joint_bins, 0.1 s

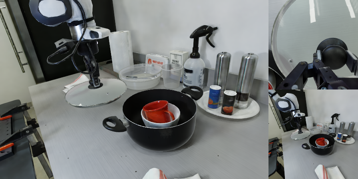R joints 5 9 -17 -142 4 151 -6, 466 -99 159, 0 2 -100, 18 98 2, 46. Camera 257 -673 390, 51 74 -43, 79 -60 -10

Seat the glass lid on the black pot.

123 135 126 141 133 122 120 15
